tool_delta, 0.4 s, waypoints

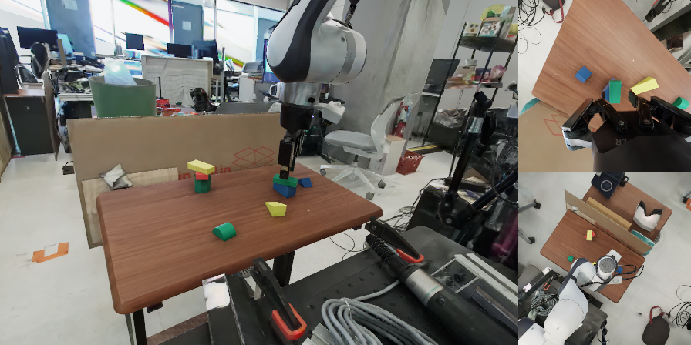R 94 255 612, -1 100 0, -33 -1 -94, 57. Camera 319, 4 40 92, 100 -9 0

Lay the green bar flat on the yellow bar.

R500498517500500500501
